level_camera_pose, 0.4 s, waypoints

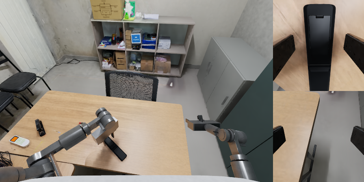R 415 793 548, -2 68 74, 100 1 2, 94. L -191 849 428, -4 100 4, 67 0 74, 68. Base. Camera 901, 0 68 74, 100 0 0
R604698387498568574600501502094 L452712357496600504567500574068 B500500500

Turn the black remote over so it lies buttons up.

L452720358500600500567500574068
